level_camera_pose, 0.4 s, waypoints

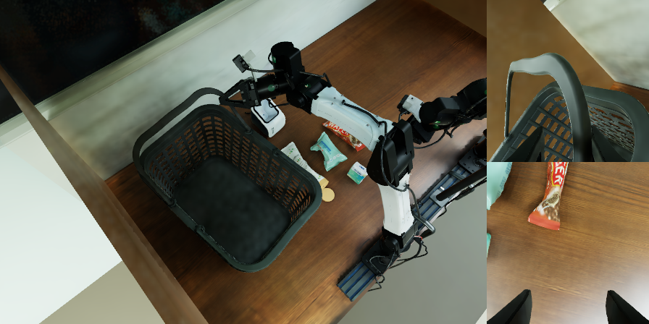R 494 846 536, -35 89 29, 62 -1 78, 48. L -54 673 521, -96 16 -22, -6 68 74, 30. Camera 1011, -1 89 45, 100 1 0
R623712384465589529562499578048 L486668380404516478494568574030

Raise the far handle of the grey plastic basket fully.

R623712384465589529562499578049 L492660375405510469475537589030
